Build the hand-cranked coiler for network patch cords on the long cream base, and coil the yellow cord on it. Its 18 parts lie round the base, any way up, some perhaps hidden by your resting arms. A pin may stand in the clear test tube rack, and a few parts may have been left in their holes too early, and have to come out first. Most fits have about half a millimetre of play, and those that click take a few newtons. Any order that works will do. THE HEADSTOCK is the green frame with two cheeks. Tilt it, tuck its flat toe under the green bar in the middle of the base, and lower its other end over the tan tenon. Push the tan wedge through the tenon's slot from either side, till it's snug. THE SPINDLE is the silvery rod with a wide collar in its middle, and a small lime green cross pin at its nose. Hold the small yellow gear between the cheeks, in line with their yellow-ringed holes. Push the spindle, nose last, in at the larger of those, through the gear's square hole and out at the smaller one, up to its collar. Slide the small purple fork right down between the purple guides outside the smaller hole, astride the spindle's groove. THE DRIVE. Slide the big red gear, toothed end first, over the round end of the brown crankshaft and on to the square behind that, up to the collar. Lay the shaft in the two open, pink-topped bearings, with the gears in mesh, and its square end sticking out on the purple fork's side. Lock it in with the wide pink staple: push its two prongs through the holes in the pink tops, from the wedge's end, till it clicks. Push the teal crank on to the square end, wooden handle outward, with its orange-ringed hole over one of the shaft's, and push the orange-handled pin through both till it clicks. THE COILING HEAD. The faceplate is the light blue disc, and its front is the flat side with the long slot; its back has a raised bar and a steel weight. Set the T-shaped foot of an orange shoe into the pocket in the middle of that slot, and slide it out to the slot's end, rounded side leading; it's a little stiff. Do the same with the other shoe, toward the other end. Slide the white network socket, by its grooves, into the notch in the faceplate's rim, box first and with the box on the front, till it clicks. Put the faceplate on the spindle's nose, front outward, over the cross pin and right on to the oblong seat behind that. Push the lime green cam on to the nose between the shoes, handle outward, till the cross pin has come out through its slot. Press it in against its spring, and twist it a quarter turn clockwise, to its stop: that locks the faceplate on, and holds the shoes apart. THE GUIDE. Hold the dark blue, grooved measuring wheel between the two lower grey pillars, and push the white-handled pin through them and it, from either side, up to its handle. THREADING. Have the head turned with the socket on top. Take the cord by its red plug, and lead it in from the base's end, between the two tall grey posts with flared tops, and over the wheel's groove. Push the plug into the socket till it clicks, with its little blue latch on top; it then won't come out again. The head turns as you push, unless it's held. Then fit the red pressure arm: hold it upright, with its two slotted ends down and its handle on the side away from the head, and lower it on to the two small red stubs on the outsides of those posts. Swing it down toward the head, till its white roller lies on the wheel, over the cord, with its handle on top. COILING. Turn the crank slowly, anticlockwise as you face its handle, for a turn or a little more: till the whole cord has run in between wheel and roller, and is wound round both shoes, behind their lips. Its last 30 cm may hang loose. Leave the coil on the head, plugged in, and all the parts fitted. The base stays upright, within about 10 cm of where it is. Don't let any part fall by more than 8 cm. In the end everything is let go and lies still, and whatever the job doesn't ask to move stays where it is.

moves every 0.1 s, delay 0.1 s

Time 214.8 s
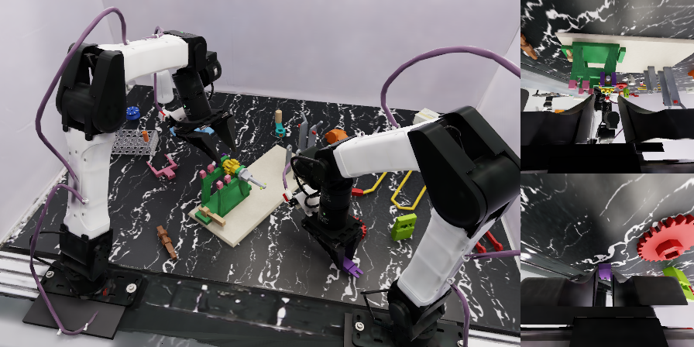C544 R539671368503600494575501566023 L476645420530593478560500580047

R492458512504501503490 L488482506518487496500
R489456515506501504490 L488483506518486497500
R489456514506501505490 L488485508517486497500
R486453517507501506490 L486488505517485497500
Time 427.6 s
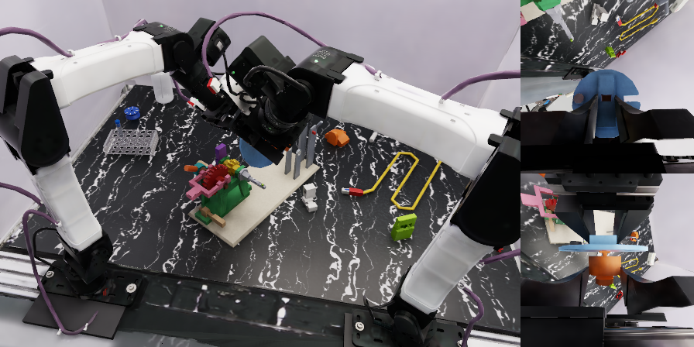C544 R506614395484572568556450566062 L499617403569573495556451567032

R495500501 L501499498
R496499502 L501499498
R496499502
R496498502
R495498500
R493499499
R494499499
R495498499
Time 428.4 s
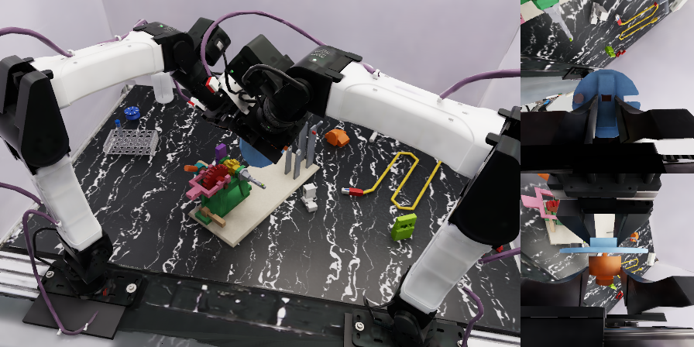C544 R505614395483572568556450566062 L499617403569572495556451567032

R498498500501499501490
R499498501
R497498499
R495498497
R495498497
R496497499
R497497500
R498496501501500502490
R497496500
R495496498501499502490
R494497498
R496498499
R498498500
R500499501500500501490
R500500501500500500490
R500502499499500499490
R498502501
R496502503
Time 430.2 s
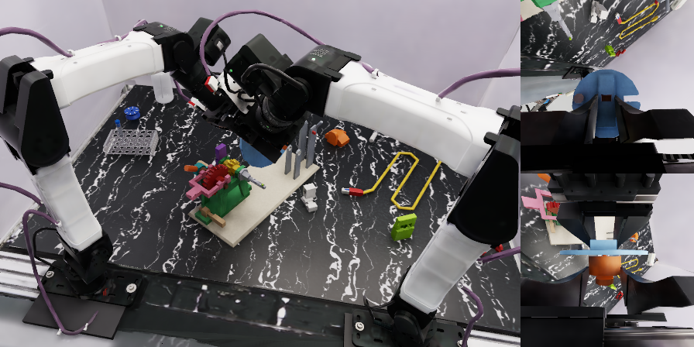C544 R505613396483572568556450566062 L499617403569572495556451567032

R497501502
R498501501
hold
hold
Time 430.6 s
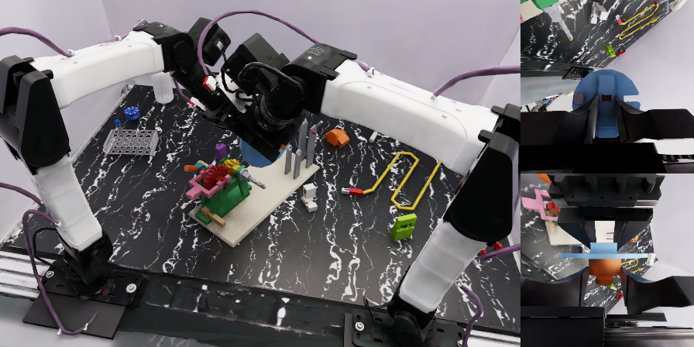C544 R505614396484572568556450566062 L499617403569572495556451567032

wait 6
R493496502502498505490 L499503501
R487491503504496510490 L499505503500499502490
R489491500504496509490 L499505502
R492492497503496508490 L500504501
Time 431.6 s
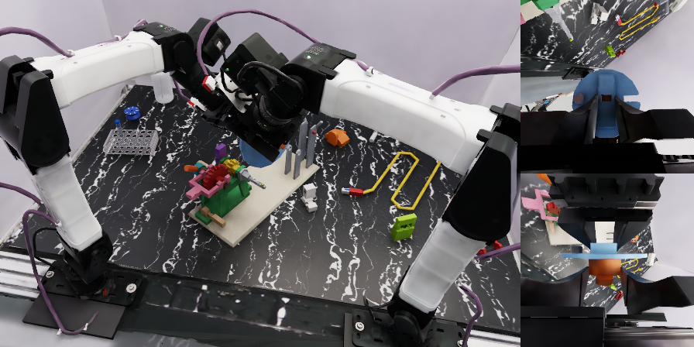C544 R504613397483572568556450566062 L499617404569572496556451567032

R495492495502498504490 L500503500
R498492494500501500490 L500503500
R495489495 L500503500
R491486496499502498490 L500503500
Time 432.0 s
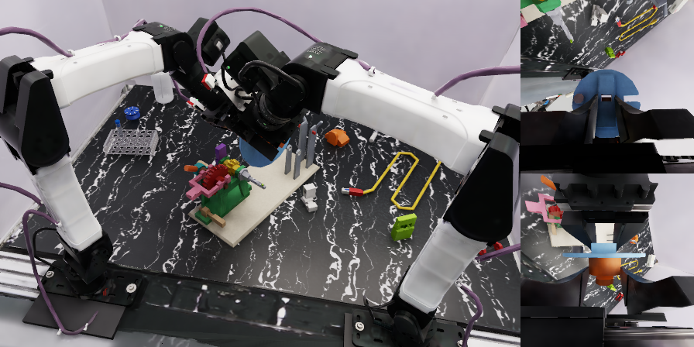C544 R503612396483572568556451567062 L499617404569573496556451567032

R490488499501501502490 L500503500
R489488501504499507490 L501503499
R492490500505498510490 L501503499
R495490498505497511490 L501503499
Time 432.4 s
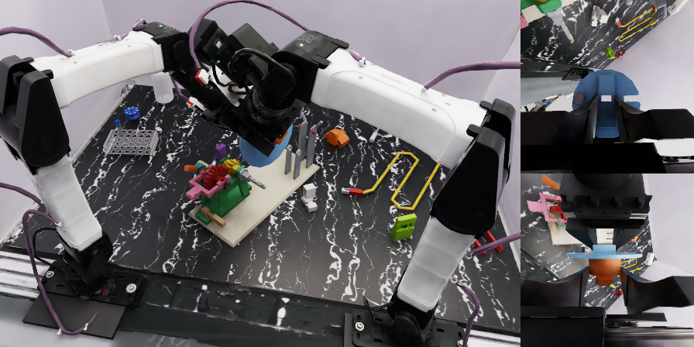C544 R503611396485573566555450567062 L499618404569573496556451567032

R496489496504499506490 L501502499
R498489493501500501490 L501502499
R494487495 L500502500
R490485496501502499490 L500502500
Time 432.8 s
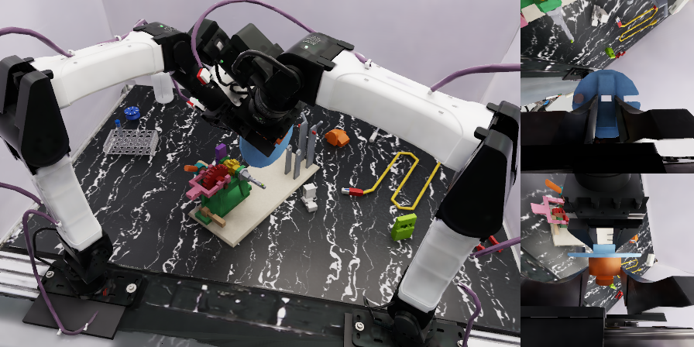C544 R502609395483573567555451567062 L499618404568573496556452567032

R493489498
R492491500503501503490
R490490502505499508490
R489489503505498510490
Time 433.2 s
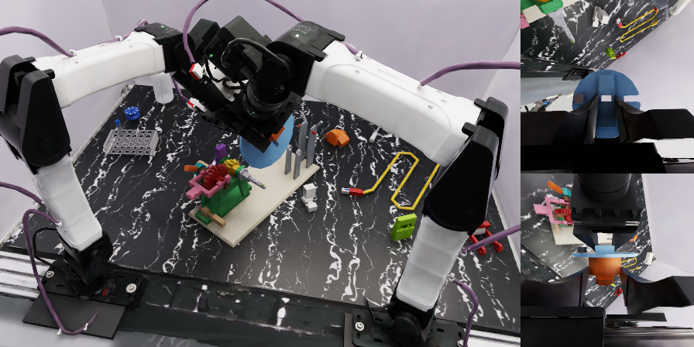C544 R501608395486574566555450567062 L499618404568573496556452568032

R492489501505497510490
R494490499506497510490 L500499500500501499490
R495490499505497510490
R495491498503498506490 L500497499
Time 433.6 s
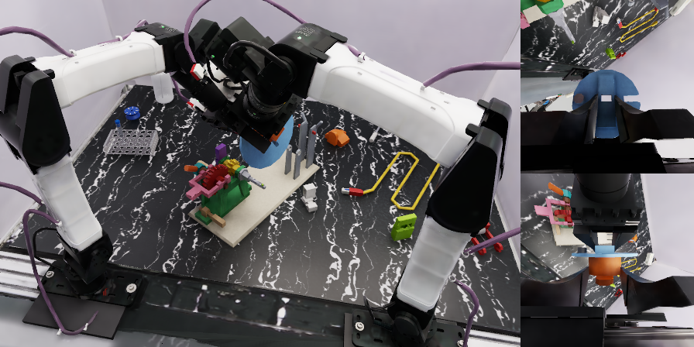C544 R501608395484572567556451567062 L499618404568573496556452567032

R497493497501499501490 L501495498500501497490
R496493497 L501495498
R497493497 L501495498
R497493497 L500496499
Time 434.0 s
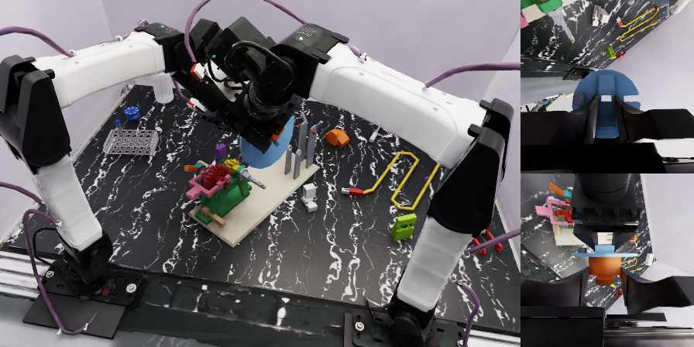C544 R501608395484573567556451567062 L499618403568573495556452567032

R497493497 L500496499
R497493497 L500496498
R497493498 L500496499
R497494498 L500496499
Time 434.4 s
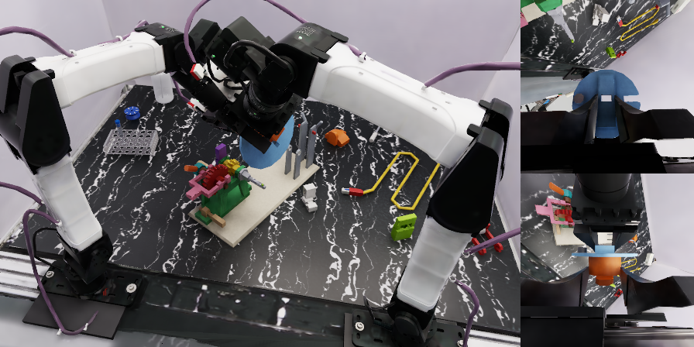C544 R501608394484573566555451567062 L499618403568573494556452567032

R497493499502500503490 L500496500
R497494500502500503490 L500496501
R497494500502500503490 L500496502
R497495501501500503490 L500497502
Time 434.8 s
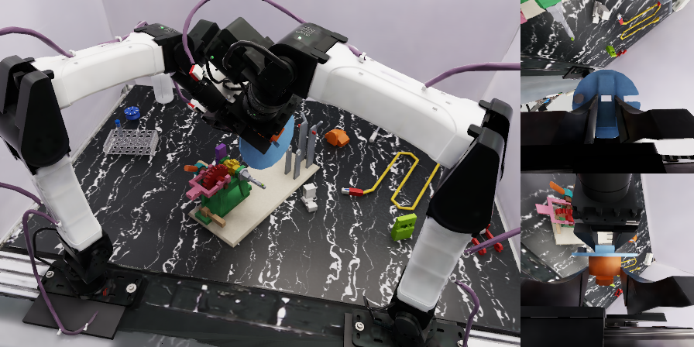C544 R501607394485573567555450567062 L499618403569572494556452567032

R497495501501500503490 L500498502
R497496500501500503490 L501498501
R498497500
R498498500
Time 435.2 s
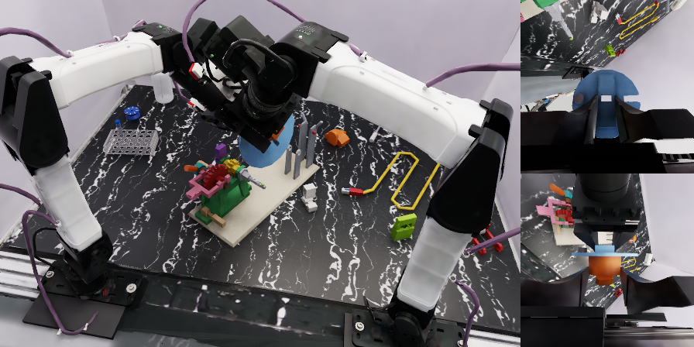C544 R501607394484572567555450567062 L499617403570572495556451567032

R498498500
R498498500
R498498500
R498499500
R498499501
R498499501
R498499501
R498499501 L500502501
R498499501
R499500500500500501522 L500502501
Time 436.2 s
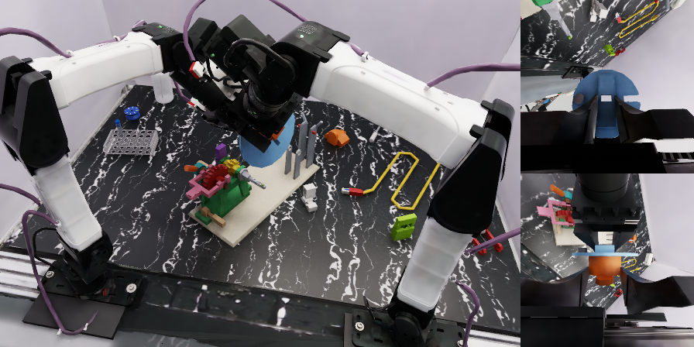C544 R501606394484572567556450567062 L499617403570571495555450567032

R500501500500500500522
R500501500500500500521 L500502501
R509510495496500493500
R515519493493501488500
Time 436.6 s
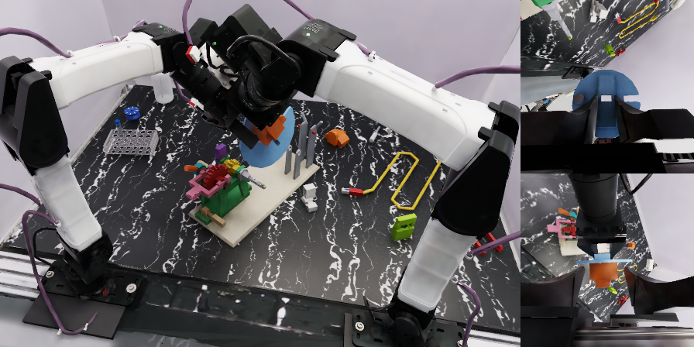C544 R496601396475565572561453563083 L499617403570571495556450566032

R517522492492501486500
R518522492492501486500
R518522492492501486500
R517521492492501487500
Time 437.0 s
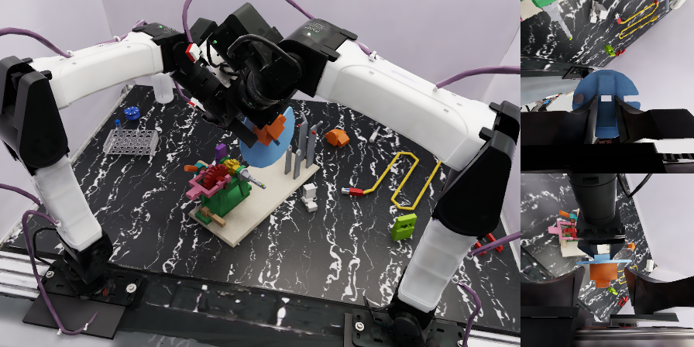C544 R496602396476566571560452564083 L499617403570572495556450567032

R515517493493501489500
R514512494495501491500
R512507495497501494500
R509503497498501497500
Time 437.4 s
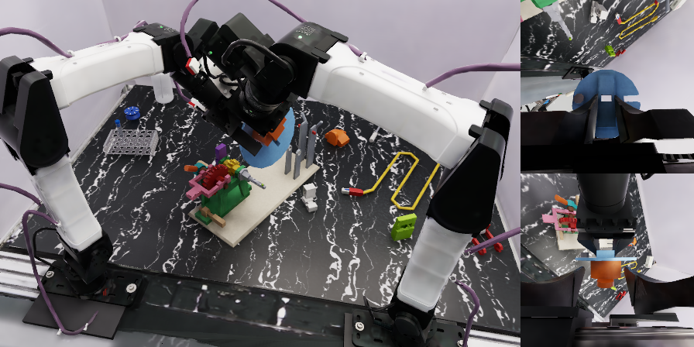C544 R499606394482571568556451566083 L499617403570572495556450567032

R506501498
R503500499
hold
hold
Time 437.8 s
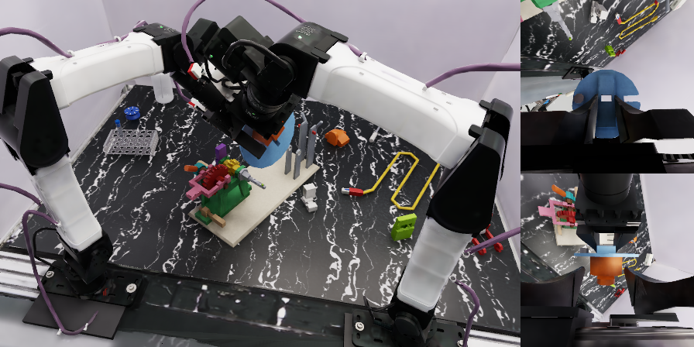C544 R500607394484572567555450567083 L499617403570572495556450567032

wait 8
R507491491499500498500 L485502505506503504490
R514483482498501495500 L471504509513505509490
R515482482498501495500 L470504509513505509490
R508471484500500498500 L463499514517505509490
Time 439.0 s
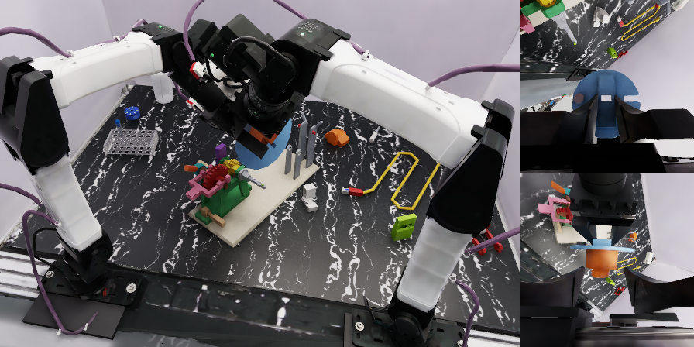C544 R501604392485573567556451567083 L496619404567574496559450563032

R501468487500500500500 L460491516521507508490
R499474491 L467487513519506506490
R491477502500502503500 L467482513520506505490
R487485512499504504500 L468481511521507505490
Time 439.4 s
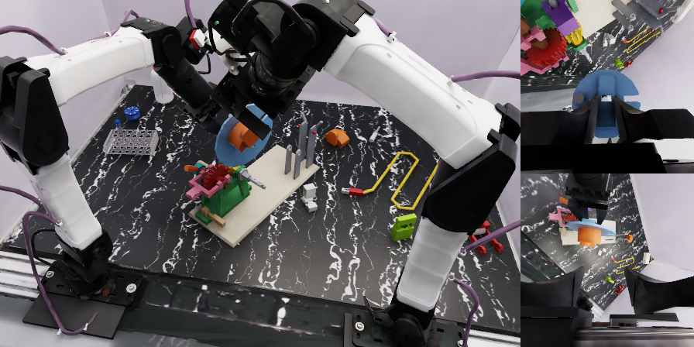C544 R501591389479569569559452565083 L486622409559581504567448553032

R482483518499505507500 L468482511521506505490
R483494528498509510500 L463482515523506506490
R487507535495513512500 L460481516524507507490
R491515529493511509500 L466483513521506505490
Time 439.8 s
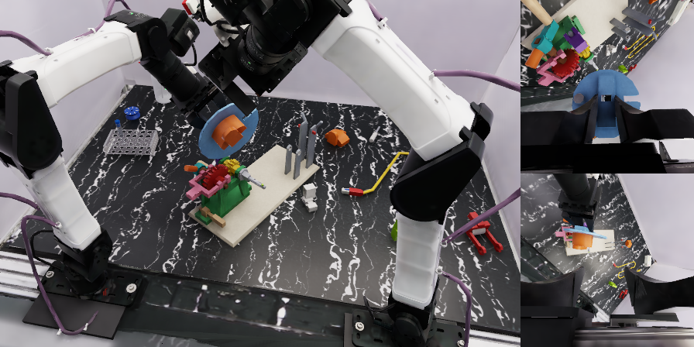C544 R497585396479566572569458559083 L477621413555582514573444540032

R487521532492511511500 L466483513521506506490
R484523533492511513500 L467483513521507506490
R485521532493511513500 L469484512520506506490
R488524537493513513500 L468485512519505506490
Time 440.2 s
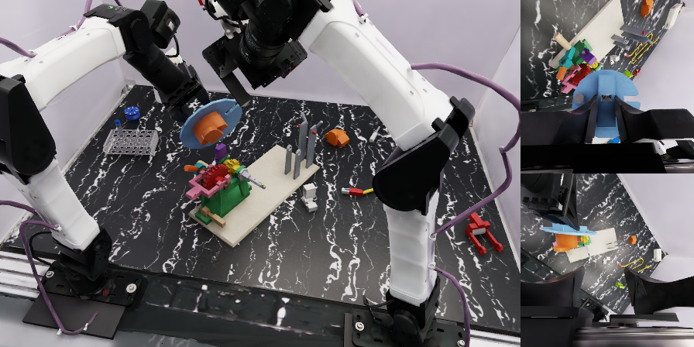C544 R497590404483569571579466552083 L469619417552582523577443529032

R489526538493513513500 L470485510518504505490
R490524535494511513500 L473486509516503505490
R495525537495512513500 L480489505511502503490
R496528537494512513500 L489492502507501502490
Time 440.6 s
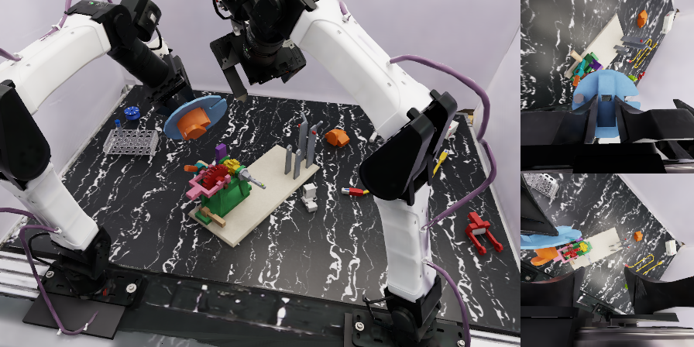C544 R498596415487571569589477540083 L462617420550581531580443519032

R497531536493512511500 L494494500505500501490
R500535538492512511484 L495494500504499500490
R501538538492512511484 L495494500504499500490
R502535535493511511488 L495493500504499500490
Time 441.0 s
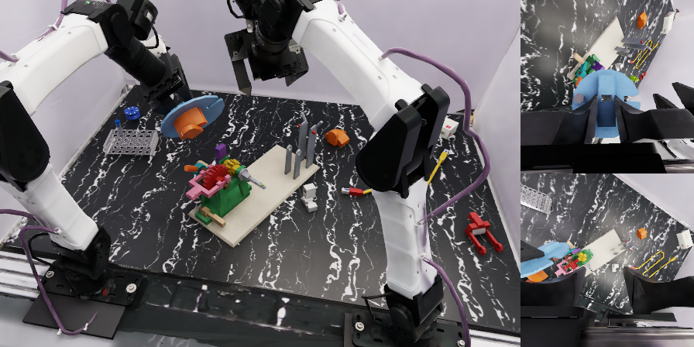C544 R501603426490573568596489526067 L461617420550581532581444517032

R505535535493512511500 L495493500504499500490
R506536535493512512500 L495493501504499500490
R507537534493512511500 L496496501
R510539534493513511500 L498499502
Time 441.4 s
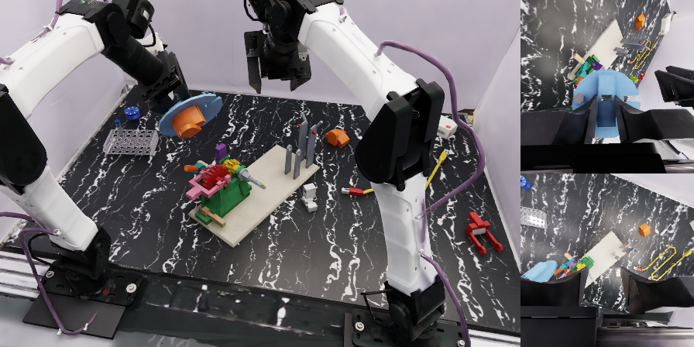C544 R506610436493575566599500511067 L460615420550579535581443516032

R512539534494513511500 L500501502
R512538532494512511500 L501501502
R515539532494512512500 L501501502
R516538533494512512500
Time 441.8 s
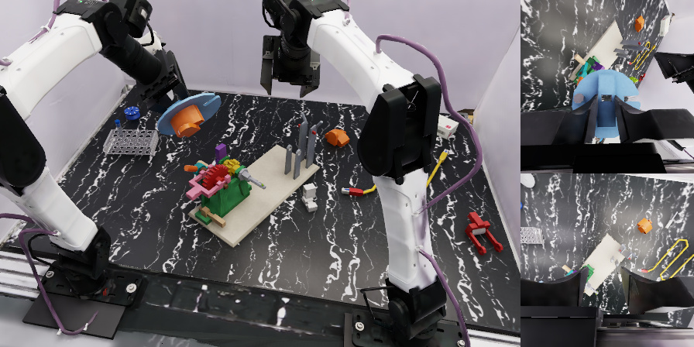C544 R513618445496577564600509495067 L459615420549579536581443516032

R516538531494512512500
R518539530494512512500
R519539528494512512500
R519539526495512512500
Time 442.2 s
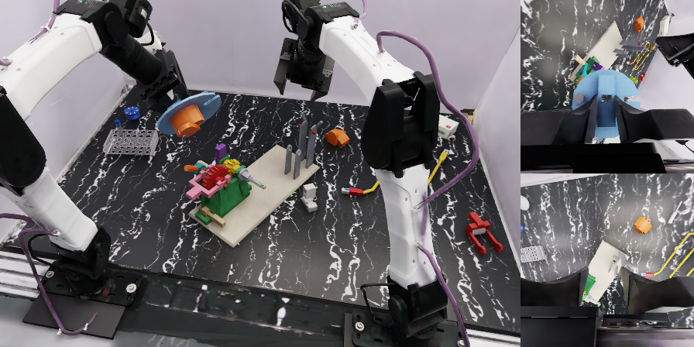C544 R521626453498579562596518480067 L460615420549579536581443515032

R522538526495512512500
R524540525495513513500
R524539525496512513500
R525540523496512512500
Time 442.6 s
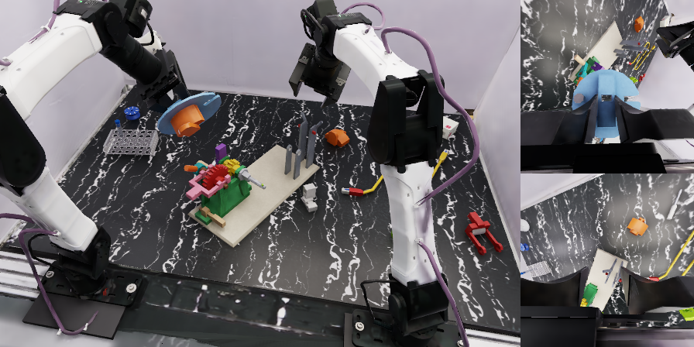C544 R531633460500580560590527465067 L460615420549579536581443515032

R525540522497512512500
R525540522497512512500
R516533516497508510500
R515536516498507509500
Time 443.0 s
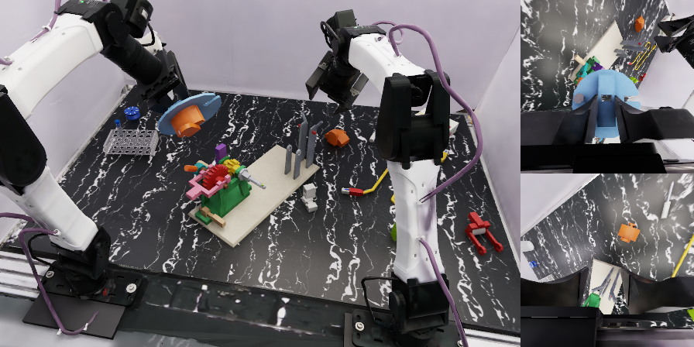C544 R541641466501581559581534452067 L460615420549579536581443516032

R513540514498505508500
R514543514498505507500
R514541514497505506500
R509538508497503505500
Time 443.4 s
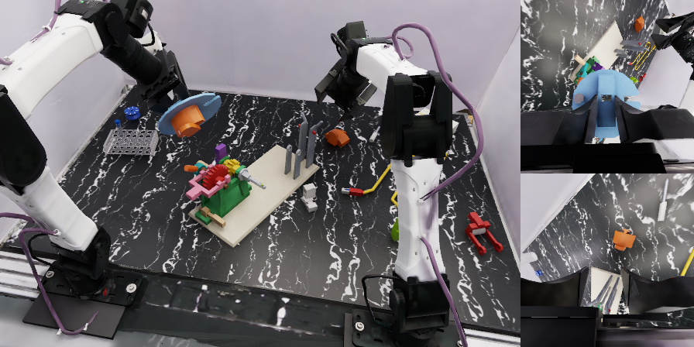C544 R546649469501581558575538446067 L460615420549579536581443516032

R503535502496501503500
R498532498496499502500
R497528498496498502500
R497526498497498502500
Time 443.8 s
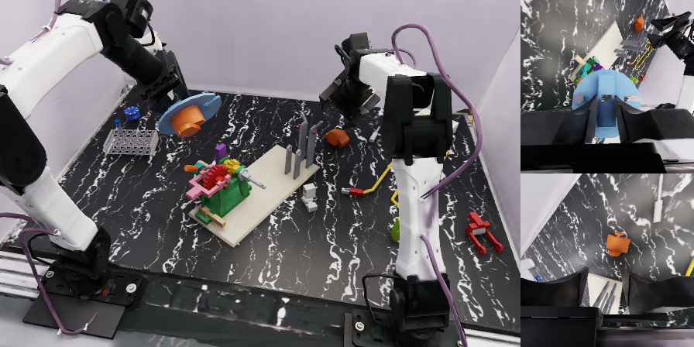C544 R548654469502582557573537443067 L460615420549579536581443516032

R497526497496498502500
R497526496496498502500
R497524497496498501500
R497524497496498501500
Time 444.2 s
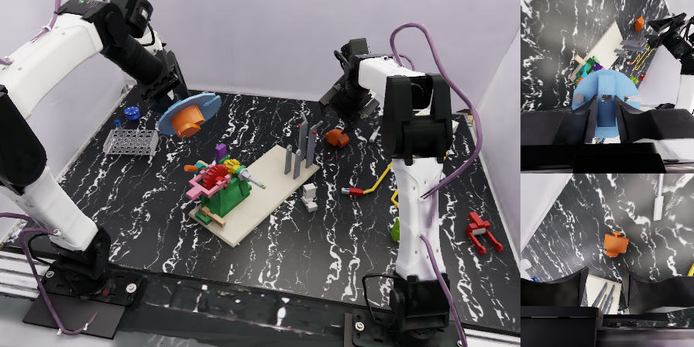C544 R548657468502583556573537443067 L460615420549579536581443516032

R497522497496497501500
R497520497496498501500
R497520497496498501500
R497519498496498501500
